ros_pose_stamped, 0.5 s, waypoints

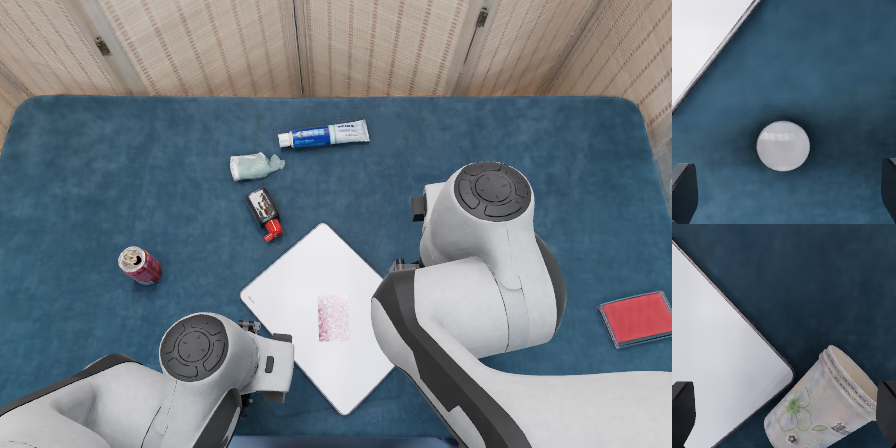R 431 -141 154, 0 -3 -100, 11 -99 3, 85. L 289 149 45, 1 1 -100, -100 3 -1, 85. Camera 230 -7 868, 38 4 -93, 7 -100 -1
right_pose: {position: {x: 0.4308, y: -0.1411, z: 0.1535}, orientation: {x: 0.998, y: 0.054, z: 0.000, w: 0.013}}
right_gripper: {position: 0.0845}
left_pose: {position: {x: 0.2892, y: 0.1488, z: 0.0455}, orientation: {x: -0.698, y: 0.716, z: -0.003, w: 0.007}}
left_gripper: {position: 0.0849}

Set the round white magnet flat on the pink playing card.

right_pose: {position: {x: 0.4184, y: -0.2122, z: 0.1769}, orientation: {x: 0.998, y: 0.057, z: -0.002, w: 0.000}}
right_gripper: {position: 0.0847}
left_pose: {position: {x: 0.2913, y: 0.1444, z: 0.0215}, orientation: {x: -0.700, y: 0.714, z: 0.000, w: 0.002}}
